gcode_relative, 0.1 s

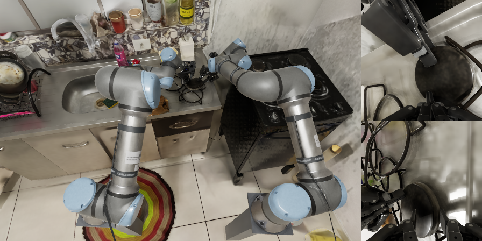R 763 -88 160, -25 66 -71, 6 -72 -69, 41. L 771 -9 163, 30 -35 -89, -93 11 -36, 0. Camera -176 -10 1159, 54 3 -84, 4 -100 -2

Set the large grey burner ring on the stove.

T1 G91 G1 X0.1 Y-0.5 Z0.3 A0.0 B0.0 C0.0 S42.0
T2 G91 G1 X0.0 Y0.0 Z0.0 A0.0 B0.0 C0.0 S0.2
